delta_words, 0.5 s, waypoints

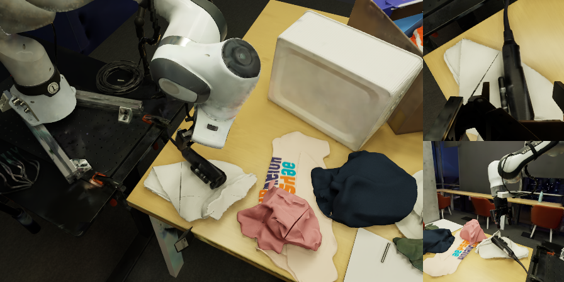R -29 620 486, -22 94 27, 82 4 57, 73. Camera 794, 0 79 61, 100 0 0

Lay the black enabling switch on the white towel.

R right 4 up 4 tipaway 3 ccw 1 tipright 1 open 1
